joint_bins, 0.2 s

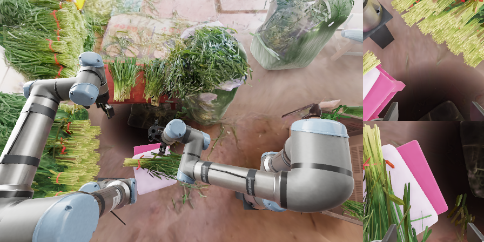R joints -15 -105 -111 -38 93 0, 268 117 360, 2 28 -96, 97 -25 -6, 88. L joints -84 -85 -103 -96 105 227, 391 408 510, -25 24 -94, 68 73 0, 88. Camera 71 9 1229, 36 0 -93, 1 -100 0

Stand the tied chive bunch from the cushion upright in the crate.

142 115 135 138 125 126 254 128 128 128 128 128 128 255
